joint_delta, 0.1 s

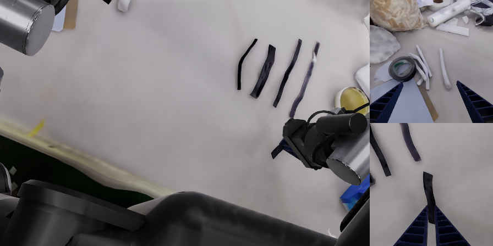R joints -38 -61 52 -121 -50 85 6, 290 -236 46, 15 -9 -98, -52 -85 0, 13. L joints -3 28 24 -126 46 73 102, 443 320 215, 80 -21 -56, -25 -97 -1, 103. Camera 78 246 848, 21 -26 -94, 29 -90 32

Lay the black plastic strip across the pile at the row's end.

R447564515554497526473487
